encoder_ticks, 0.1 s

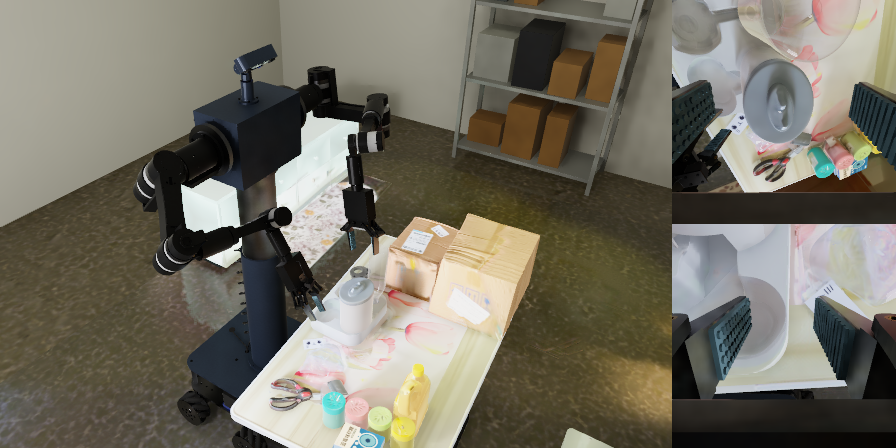R joints -42 57 -112 16 78 85, 364 -155 77, 52 1 -85, 3 -100 1, 44. L joints -7 91 -64 93 -79 32, 456 -19 278, 25 -16 -96, 96 -12 27, 84. Camera 1215 -1298 1400, -46 68 -56, 83 56 0
1565,2694,778,2235,2940,3016,44,1967,3085,1320,3108,1152,2412,84

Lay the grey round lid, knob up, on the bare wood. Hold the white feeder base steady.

1565,2694,778,2235,2940,3016,45,2068,3188,1416,3196,1212,2324,84
